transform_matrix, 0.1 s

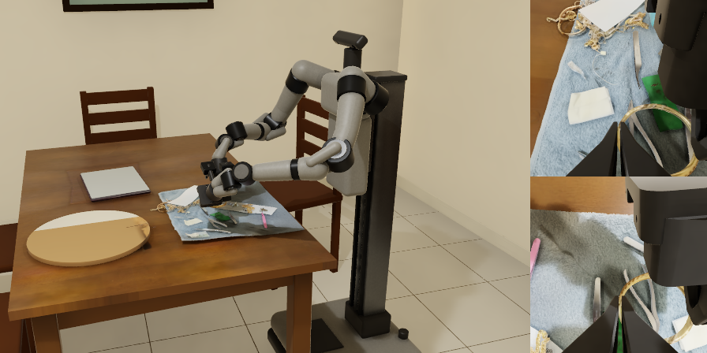R 439 -3 99, 0 49 -87, 100 -1 -1, 2. L 499 -1 94, 6 -77 -63, -100 -7 0, 2. Camera 916 1697 819, -32 -88 -34, -94 34 0
right matrix: 0.008 1.000 -0.004 0.439 0.870 -0.005 0.492 -0.003 0.492 -0.007 -0.870 0.099; gripper: 0.002
left matrix: 0.039 -0.998 0.055 0.499 -0.633 -0.068 -0.771 -0.001 0.773 -0.005 -0.635 0.094; gripper: 0.002

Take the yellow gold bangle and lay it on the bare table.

right matrix: 0.008 1.000 -0.004 0.439 0.870 -0.005 0.492 -0.003 0.492 -0.008 -0.870 0.098; gripper: 0.022
left matrix: 0.041 -0.998 0.056 0.498 -0.636 -0.070 -0.768 0.000 0.770 -0.004 -0.638 0.092; gripper: 0.000
